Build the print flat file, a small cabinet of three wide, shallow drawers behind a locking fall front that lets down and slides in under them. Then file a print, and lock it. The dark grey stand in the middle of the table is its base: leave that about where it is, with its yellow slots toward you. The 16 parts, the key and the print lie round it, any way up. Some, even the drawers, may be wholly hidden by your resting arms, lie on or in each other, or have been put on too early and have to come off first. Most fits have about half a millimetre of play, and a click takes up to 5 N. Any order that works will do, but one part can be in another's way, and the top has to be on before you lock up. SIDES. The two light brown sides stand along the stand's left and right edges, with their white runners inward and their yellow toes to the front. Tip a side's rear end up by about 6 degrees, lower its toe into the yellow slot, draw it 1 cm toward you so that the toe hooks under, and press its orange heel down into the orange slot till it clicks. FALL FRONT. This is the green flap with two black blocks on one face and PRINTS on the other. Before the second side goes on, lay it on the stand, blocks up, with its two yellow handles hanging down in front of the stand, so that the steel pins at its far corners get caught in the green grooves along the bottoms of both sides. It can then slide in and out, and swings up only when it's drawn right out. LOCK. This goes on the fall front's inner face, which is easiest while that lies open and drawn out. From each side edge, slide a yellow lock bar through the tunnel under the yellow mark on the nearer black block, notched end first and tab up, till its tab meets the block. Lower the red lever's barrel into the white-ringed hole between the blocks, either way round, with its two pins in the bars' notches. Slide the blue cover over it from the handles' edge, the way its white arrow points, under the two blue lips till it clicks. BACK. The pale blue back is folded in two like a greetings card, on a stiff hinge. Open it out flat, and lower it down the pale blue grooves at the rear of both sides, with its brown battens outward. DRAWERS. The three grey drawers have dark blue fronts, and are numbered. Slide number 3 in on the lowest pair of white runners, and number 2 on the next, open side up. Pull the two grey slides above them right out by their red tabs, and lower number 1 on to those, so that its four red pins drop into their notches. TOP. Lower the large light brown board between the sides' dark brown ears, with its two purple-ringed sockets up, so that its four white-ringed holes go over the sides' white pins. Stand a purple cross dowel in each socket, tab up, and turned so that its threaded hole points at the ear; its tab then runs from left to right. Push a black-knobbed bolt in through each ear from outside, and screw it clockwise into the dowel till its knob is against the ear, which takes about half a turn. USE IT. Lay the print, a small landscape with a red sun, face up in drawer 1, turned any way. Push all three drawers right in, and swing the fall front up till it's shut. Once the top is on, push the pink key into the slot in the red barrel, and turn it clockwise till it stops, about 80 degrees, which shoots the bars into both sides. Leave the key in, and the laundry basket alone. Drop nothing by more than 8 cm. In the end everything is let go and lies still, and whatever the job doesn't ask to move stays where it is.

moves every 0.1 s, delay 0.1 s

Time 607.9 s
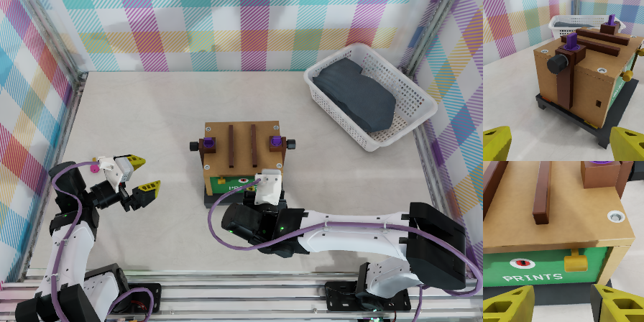C560 R511704348497551586600506500038 L443694356578521559561500421069

R513504489496499493500
R512504490496499493500
R512504490496499493500
R512504491496499493500
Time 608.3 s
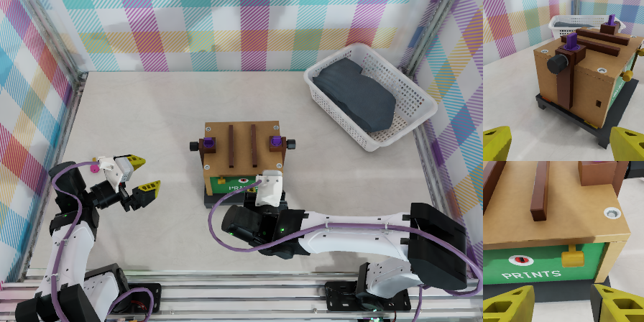C560 R511704347497552586600506500038 L443694356578521559561500421069

R511504492496499493500
R510505494497499494500
R507505495497499495500
R506505497498499496500
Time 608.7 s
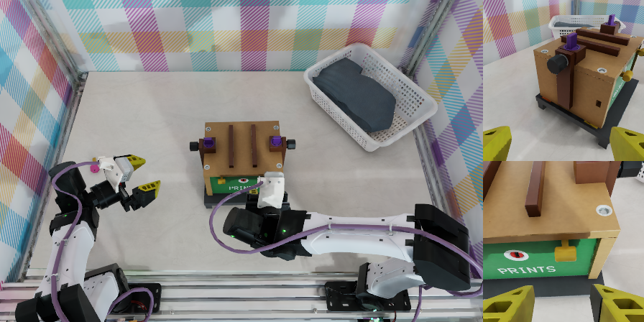C560 R513704346498553585600503500038 L443694356578521559561500421069

R504505498498499497500
R502504498
R501504499
R500503499
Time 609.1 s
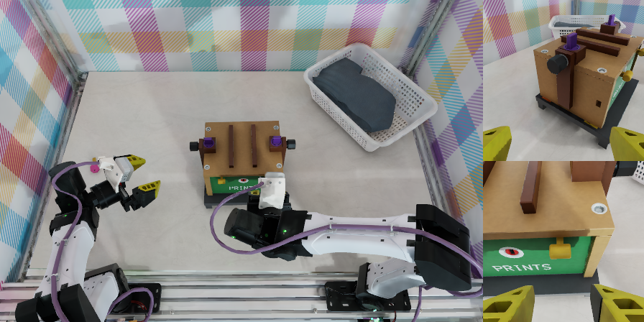C560 R514704346499553585600501500038 L443694356578521559561500421069

R499503499
R500503499
R500502500
R500502500
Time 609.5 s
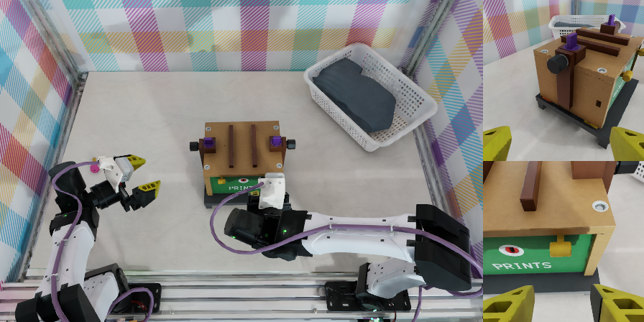C560 R514705346499554584600501501038 L443694356578521559561500421069

R501502500
R501502500
R502502500
R502502500
R502502500
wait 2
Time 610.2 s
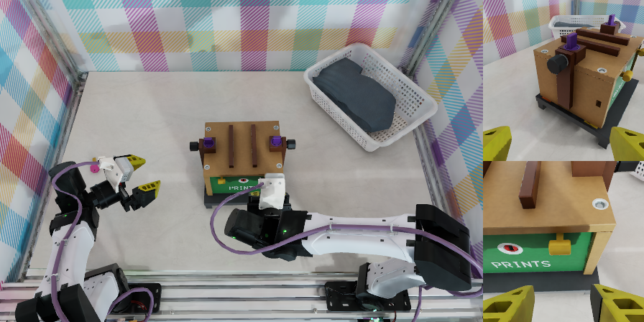C560 R514705345499554584600500501038 L443694356578521559561500421069

hold
hold
R510499503489497499530 L487506508491493500466
R520497505478495498530 L474513516481487500466
R533492508470486503515 L460521526470480502482
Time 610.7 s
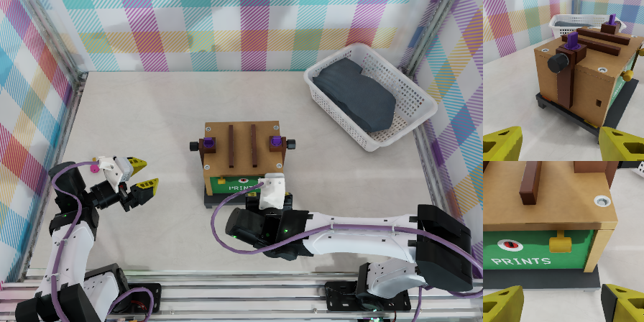C560 R517706346498561579600500502068 L441694357576523561564496423036

R537488508466477509500 L452528531463476504500
R535486505476465517500 L449536529458474506500
R530490501486455522500 L448540526455473507500
R521495496503449522500 L446540524454473509500
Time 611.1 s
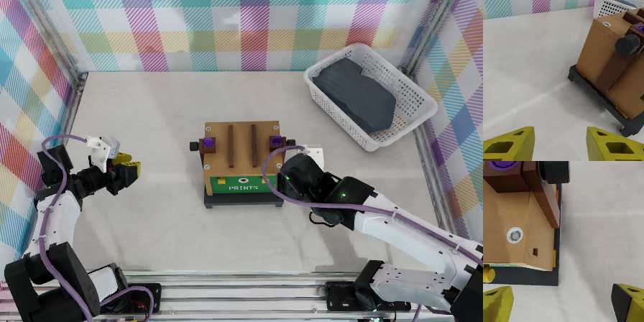C560 R538701352481578560598515511068 L426701370559548564580474446036

R510489500518447524500 L445541522452473510500
R500480503533448523500 L443542520451474512500
R498469509545451522500 L444541517450475513500
R497463510553457516500 L444542514450476515500
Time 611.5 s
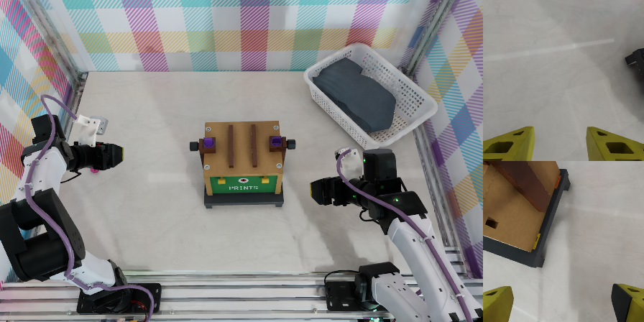C560 R551706353449565556585531542068 L408711383538578549592467480036

R499459510557462512500 L445542510449478517500
R498460508553469507500 L450540505450481518500
R498463507547474504500 L453537501451483519500
R495469504535481502500 L463530491456487517500
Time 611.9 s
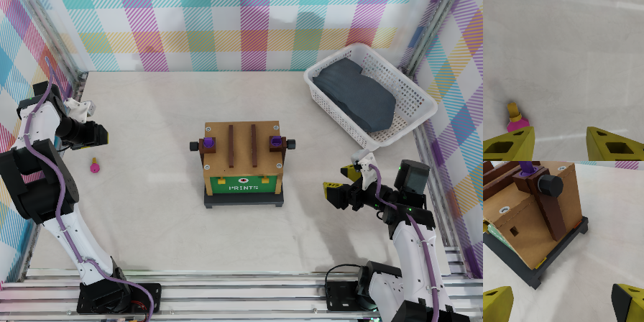C560 R554701356430535563570514570068 L390722396517597520598481510036

R494475502524485501500 L471524484462490515500
R493480501516489501500 L485515474471494509500
R495483501512492501500 L494508471478496506500
R497487501509494502500 L500504472483498503500
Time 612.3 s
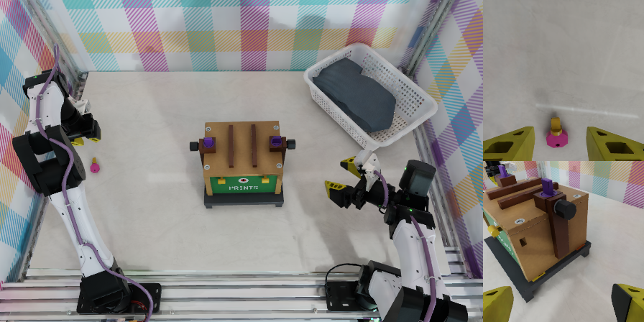C560 R553698357425526561564504577068 L383728397506600498598494521036

R497489501507495502500 L501503480488499502500
R498491500505496502500 L501504485490500502500
R498494500503497501500 L501506486491500501500
R499496500 L501506488492500501500
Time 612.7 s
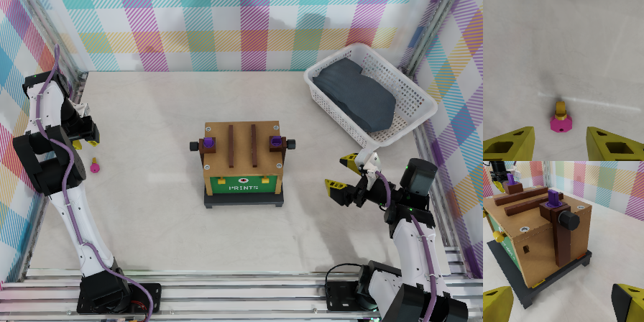C560 R553695357422521559561500580068 L382727394505600493597497523036

L502505491494500500500
L501502495497500500500
hold
hold
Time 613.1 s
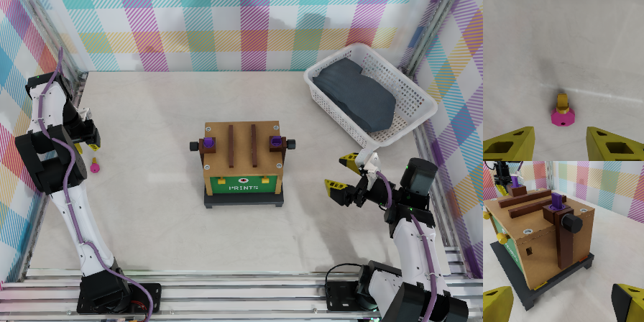C560 R552695357422521558560500580068 L383729392505599487597498523036

hold
hold
hold
hold
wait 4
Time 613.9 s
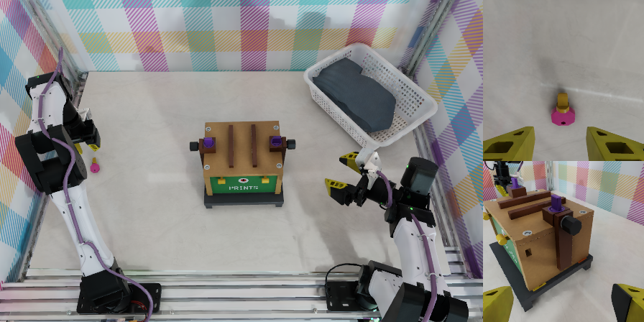C560 R552694357422521559560499580068 L383729392505599487597498523036

hold
L501508500
L501515500500500500500
L501520499
L501520501500499501500
L500516503
L499514504
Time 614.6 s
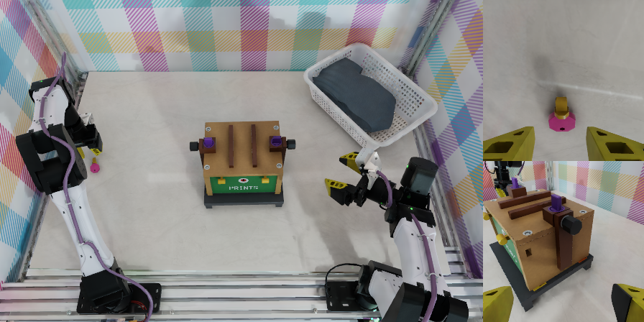C560 R552695357422521558560500580068 L384733390505599485597498523036

L499516503
L500518501
L500518501
L499518501
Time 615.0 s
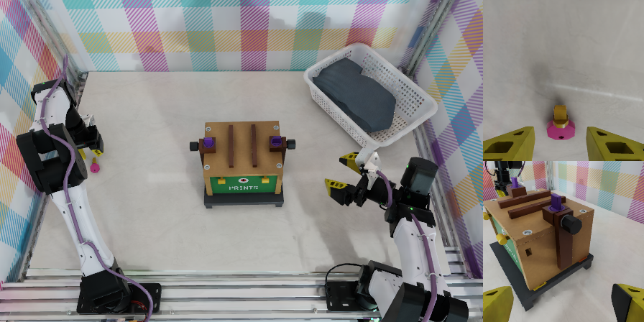C560 R552695357422521559560500580068 L384735390505599485597498523036

L499516502
L499513502
L499511502
L499510502
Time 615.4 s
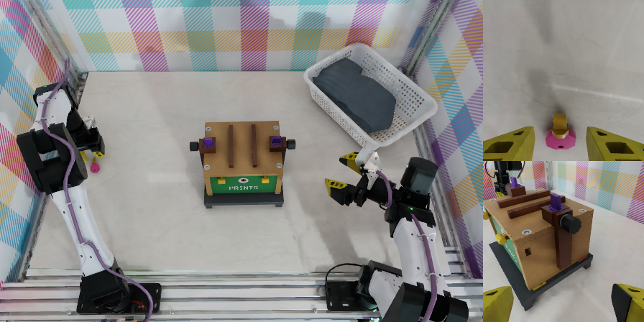C560 R553695357422521559560500580068 L384737390505599486597498523036

L499509501
L499509501
L500509501
L500507501
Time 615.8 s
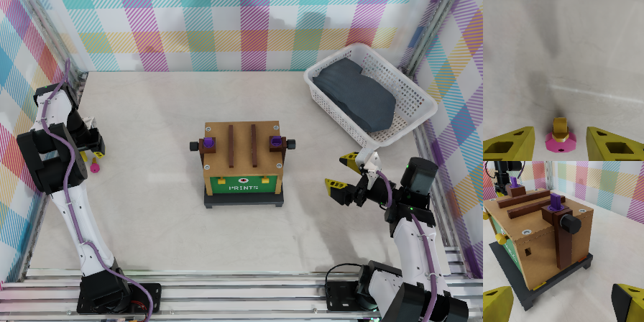C560 R553695357422521559560500580068 L384738390505599486597499524036

L499505501
L499504500
L500504499
L500503498
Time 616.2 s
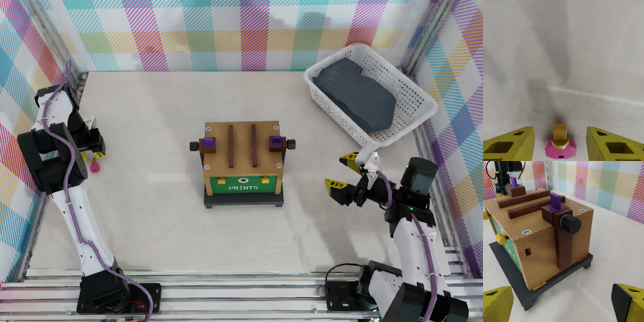C560 R553695357422521559560500580068 L384739391504599487597499523036

L500502499
hold
hold
hold
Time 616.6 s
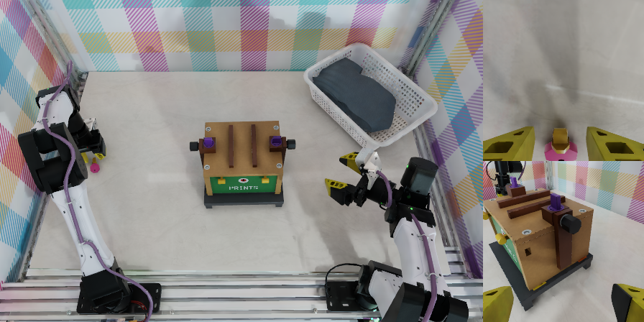C560 R553695357422521559560500580068 L384740391504599486597499524036

hold
hold
L500499500500500500464
L500499500500500500464
L500499500500500500486
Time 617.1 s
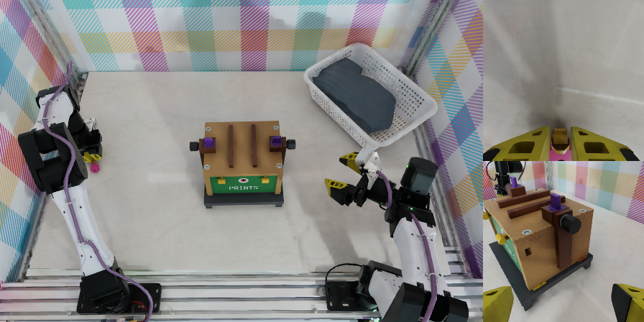C560 R553695357422521559560500580068 L384740391504599486597499524009

L500499500500500500492
L500499500500500500492
L500499500500500500492
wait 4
R484501496500499495479 L500490500
R469502493499498489479 L500481499
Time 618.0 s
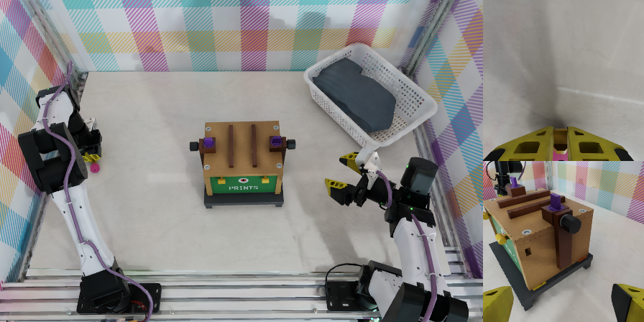C560 R552695357422522559561499580058 L384740391504599486597499524009

R448501487500497482489 L506470496501498497492
R440501486499500478500 L512463491501497495492
R439503489501504476500 L533460478504492486492
R443507494503509475500 L551453470508488479492
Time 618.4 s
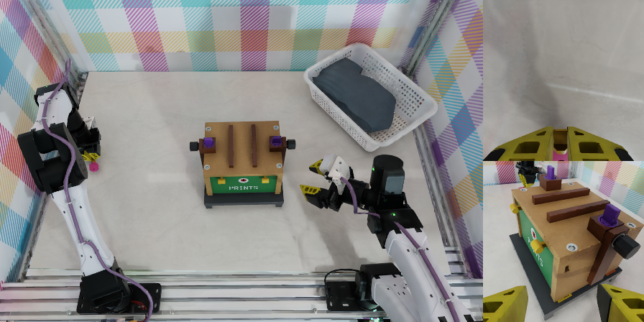C560 R528693349419535547544484588048 L385737389507599484597498526009

R448509499507513475500 L567447464512484472492
R448507504511515476500 L572447471515482469492
R448505507515515478500 L575453476515481466492
R447498507520514481500 L577457478514481464492
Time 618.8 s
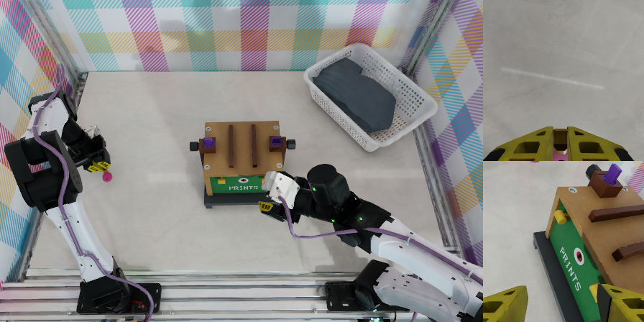C560 R505698341429554546532467589048 L404725373533594491587473540009

R444491506524513487500 L578458477511482462492
R440483506527511491500 L578455477510483461492
R436480505529509496500 L578452477509484460492
R433478503530508499500 L578451476507485459492
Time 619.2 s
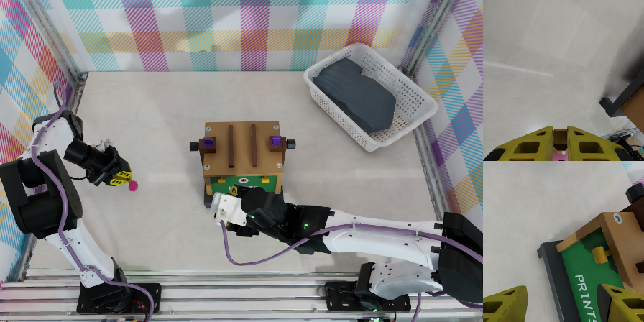C560 R485700337441557557524444580048 L426718361562578501566447553009

R437478502529507502500 L572453478505487461492
R441478502527506504500 L566454480504488462492
R458481512520506506500 L552459486504490468492
R470484520514506508500 L542463490504492472492
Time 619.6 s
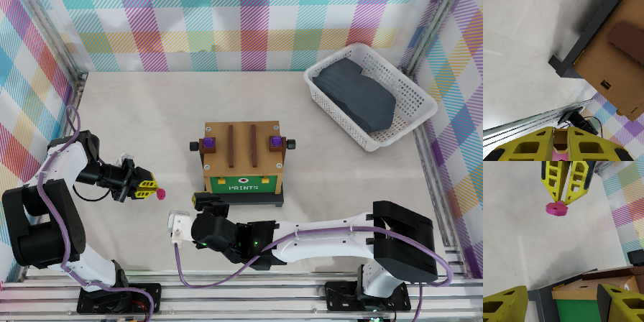C560 R466700336443545569519426564048 L446710350582557507542432561009

R484485519509505508500 L526469499506494479492
R491486513506504508500 L515475503506496485492
R495487509504504507500 L508479505507497489492
R496488506503503506500 L506482504507498491492
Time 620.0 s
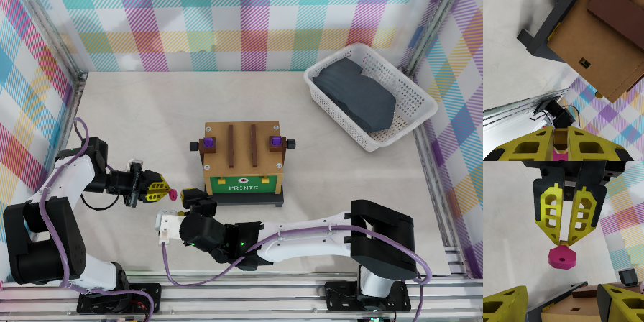C560 R462699339443540571521423561048 L451706350587547510531429563009

R496490506503503506500 L506483502507499492492
R497491506503503506500 L505484501507499493492
R497492505502503505500 L505486500506500494492
R498495504501502503500 L504489501505500495492
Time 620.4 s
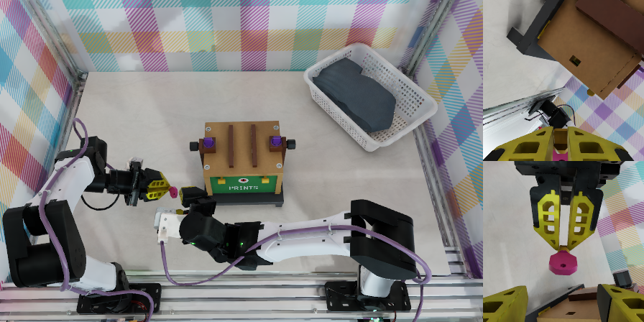C560 R462697339443537573525423559048 L452704350589544513528425560009

R499498502 L502494501502500497492
L501498500
hold
hold
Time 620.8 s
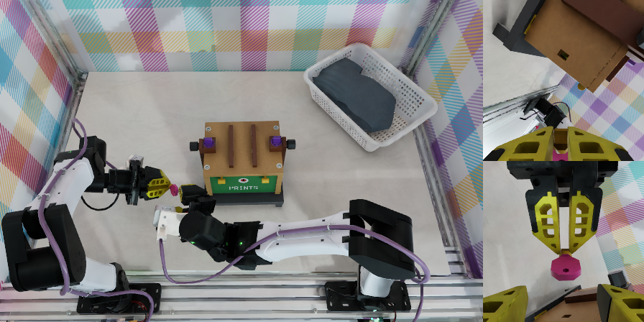C560 R462696340443536574527423558048 L453702351590541514525423559009

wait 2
R496503505500501500500
R493505510500501499500
R492506513
R493505512500501499500
